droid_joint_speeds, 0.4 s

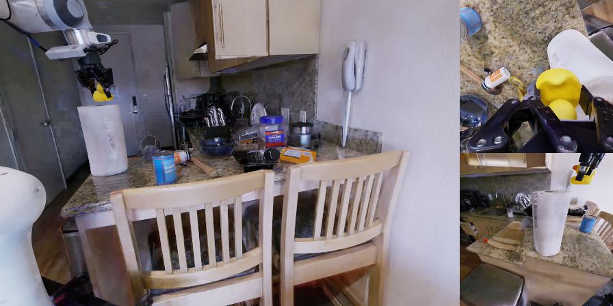R joints 8 -14 16 -106 1 107 15, 491 238 319, 23 5 -97, -15 99 1, 52. Camera -165 -552 330, 88 39 -27, 39 -92 -6

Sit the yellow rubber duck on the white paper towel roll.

[0.03, 0.31, 0.17, 0.33, -0.14, -0.05, 0.26, 0.87]
